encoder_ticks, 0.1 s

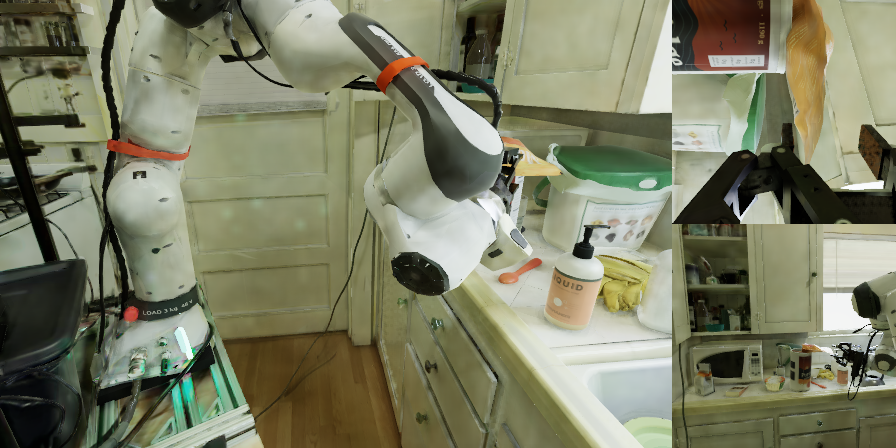R joints -3 18 -50 -128 120 84 -49, 577 -304 245, 93 34 16, -15 -6 99, 53. Camera 9 -688 396, 44 82 -37, 88 -48 -2
2019,2256,1483,589,3416,3000,1487,53

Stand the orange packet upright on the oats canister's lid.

2036,2255,1500,600,3441,3036,1492,44
